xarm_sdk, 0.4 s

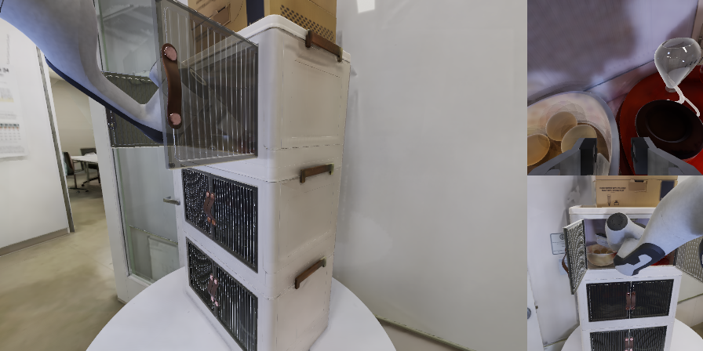R 678 18 621, 69 -43 -58, -66 -71 -26, 28. Camera 82 -322 629, 90 40 -20, 41 -91 1
arm.set_servo_cartesian([678.3, 18.3, 620.5, -155.8, -50.5, -62.2])
arm.set_gripper_position(308)

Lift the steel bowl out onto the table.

arm.set_servo_cartesian([680.3, 19.2, 618.6, -154.7, -50.4, -62.2])
arm.set_gripper_position(331)
